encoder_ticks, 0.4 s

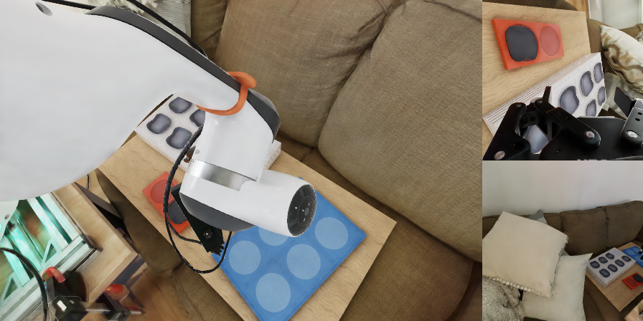R joints -66 55 19 -108 13 115 -51, 355 -207 359, -9 79 -60, 19 61 77, 87. Camera 278 -518 880, 30 42 -86, 70 -71 -11
1297,2672,2269,819,2202,3362,1464,87

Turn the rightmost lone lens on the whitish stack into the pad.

1370,2749,2226,961,2246,3289,1716,87
